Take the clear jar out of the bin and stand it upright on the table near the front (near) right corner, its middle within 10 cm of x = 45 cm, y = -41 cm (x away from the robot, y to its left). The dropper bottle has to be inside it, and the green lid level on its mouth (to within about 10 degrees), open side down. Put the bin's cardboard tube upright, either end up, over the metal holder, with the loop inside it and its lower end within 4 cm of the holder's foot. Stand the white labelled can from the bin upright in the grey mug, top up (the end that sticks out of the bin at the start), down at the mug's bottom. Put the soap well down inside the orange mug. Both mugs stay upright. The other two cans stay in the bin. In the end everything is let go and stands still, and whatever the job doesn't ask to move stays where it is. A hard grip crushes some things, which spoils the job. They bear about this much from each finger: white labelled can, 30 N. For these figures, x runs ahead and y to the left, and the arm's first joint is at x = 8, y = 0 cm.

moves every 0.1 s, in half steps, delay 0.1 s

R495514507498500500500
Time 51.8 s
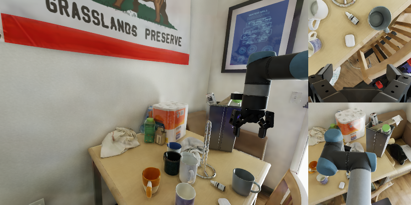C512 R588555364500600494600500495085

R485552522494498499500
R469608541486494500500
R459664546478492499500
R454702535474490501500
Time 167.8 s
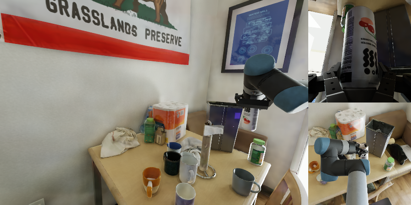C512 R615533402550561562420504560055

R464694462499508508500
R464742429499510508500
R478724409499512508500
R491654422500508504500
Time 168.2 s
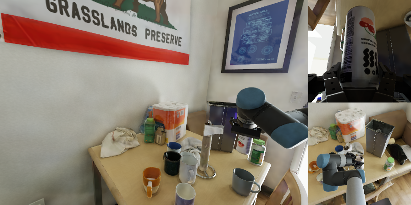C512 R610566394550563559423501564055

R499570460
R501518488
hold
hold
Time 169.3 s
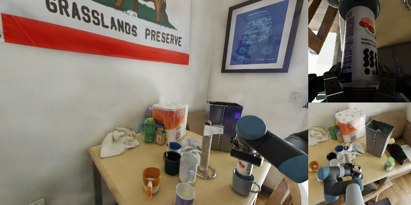C512 R609584387551564558425500566055

R500530498
R500530500
R500532500
R500532500
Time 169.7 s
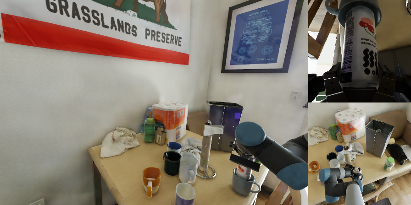C512 R609589387551564558425500566055

R500532498
R500530498
R500530498
R500530500
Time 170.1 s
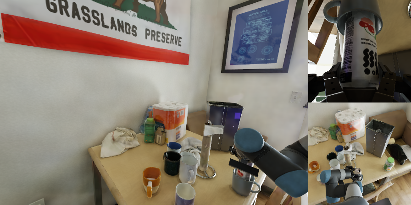C512 R609594387551564558425500566055

R500532500
R500532500
R500532498
R500530498
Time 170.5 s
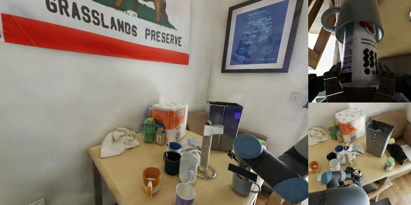C512 R609600387551564558425500566055

R500530498
R500522500
R500514500
R500506500
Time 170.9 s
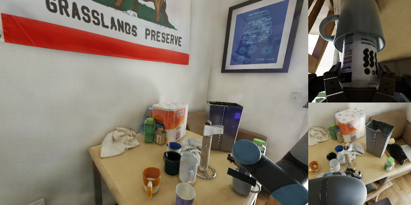C512 R609604387551564558425500566055

R500506498
R500504498498500500513
R500502498498500500513
R500500500500500500513
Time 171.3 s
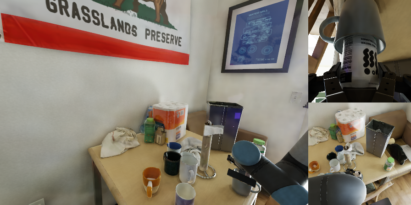C512 R609605387551564557425501566067

hold
R498488498
R496478496
R494468495
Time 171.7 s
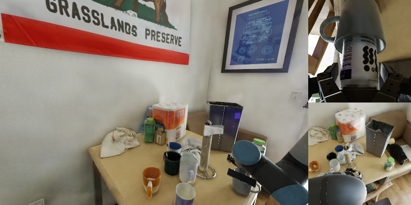C512 R609603386551564557425500566068

R493468495
R493468495
R493466495
R494466495
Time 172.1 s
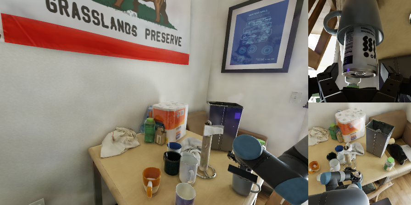C512 R608599385551564557425501566068

R493466495
R493466495
R492466497
R494466497
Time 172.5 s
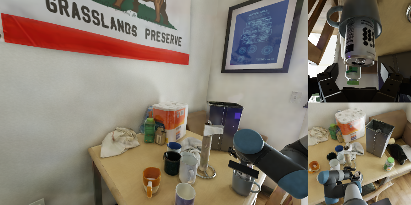C512 R607592384551564557425501566068

R494466495
R496476498
R496488500
hold
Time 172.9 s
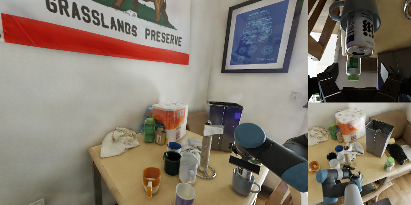C512 R607588384551564557425500566068

hold
hold
hold
hold
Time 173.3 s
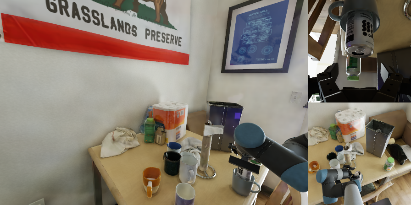C512 R607588384551564557425500566068

hold
hold
hold
hold
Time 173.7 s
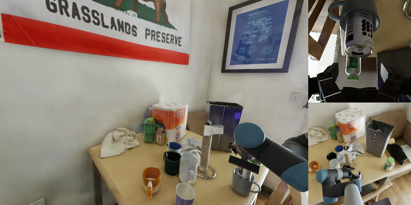C512 R607588384551564557425500566068

hold
hold
hold
hold
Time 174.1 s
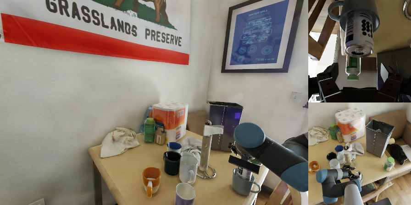C512 R607588384551564557425500566068

done
